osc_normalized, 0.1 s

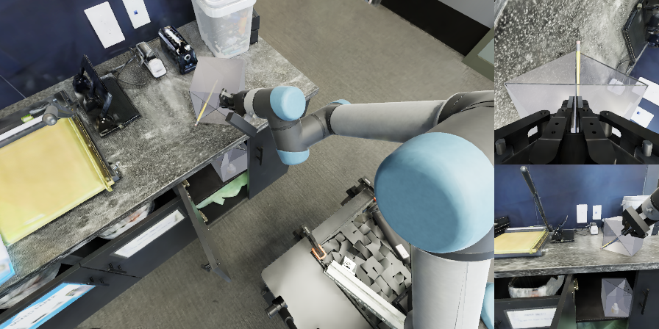R 779 145 501, 75 19 -64, 47 53 71, 3. Camera 298 384 1147, 37 -25 -89, -56 -83 0

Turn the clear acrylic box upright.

[0.000, -0.003, -0.005, -0.009, -0.006, 0.006, 1.00]
